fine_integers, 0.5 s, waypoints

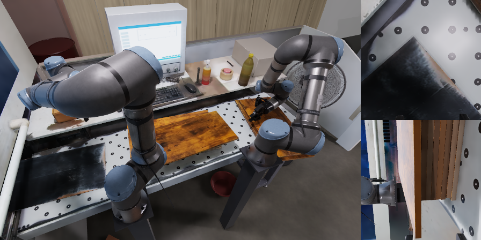R 273 -496 120, -18 97 -18, 1 -18 -98, 41. L 450 479 310, 0 0 -100, -71 -71 0, 53. Camera -390 272 978, 67 -27 -70, -37 -93 0
27297,-49589,11953,-17470,-1374,1538,4067,45007,47938,30986,-29004,12021,20,5259

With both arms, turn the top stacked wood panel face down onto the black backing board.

28091,-37579,10346,-15580,-2160,2125,4051,45013,47936,30987,-29006,12016,18,5275
